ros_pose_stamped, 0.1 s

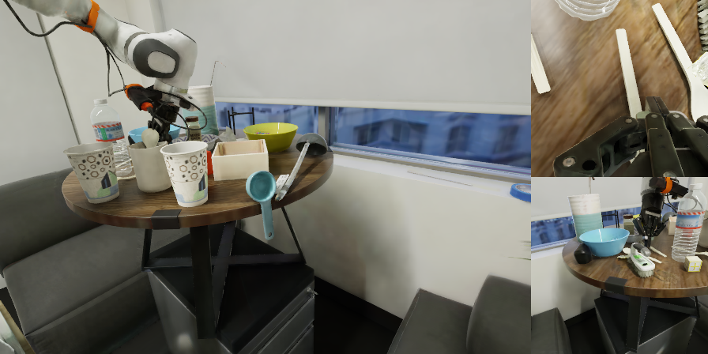R 515 163 23, -25 35 -90, 26 92 28, 3. Camera 72 -587 246, 74 55 -37, 58 -81 -5
pose: {position: {x: 0.5149, y: 0.1629, z: 0.0235}, orientation: {x: -0.111, y: -0.969, z: -0.164, w: 0.149}}
gripper: {position: 0.0027}

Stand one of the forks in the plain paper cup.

pose: {position: {x: 0.5143, y: 0.1538, z: 0.0193}, orientation: {x: -0.135, y: -0.966, z: -0.146, w: 0.167}}
gripper: {position: 0.0031}
